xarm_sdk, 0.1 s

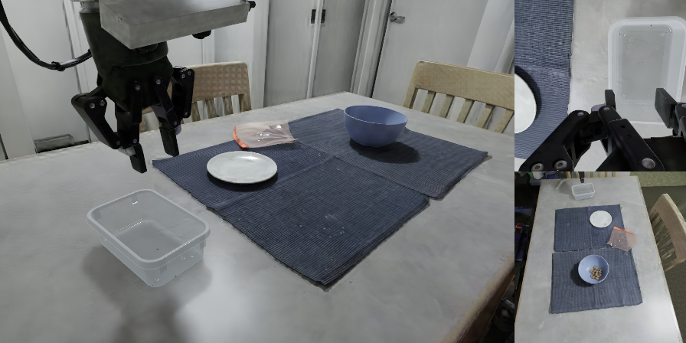R 547 359 138, 0 -13 -99, -17 98 -13, 44. Camera 188 513 314, 66 -59 -46, -65 -76 5
arm.set_servo_cartesian([547.5, 358.9, 137.8, -172.6, -1.1, -170.0])
arm.set_gripper_position(425)

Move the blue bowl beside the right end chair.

arm.set_servo_cartesian([545.9, 320.4, 140.0, -173.2, -0.1, -170.2])
arm.set_gripper_position(422)
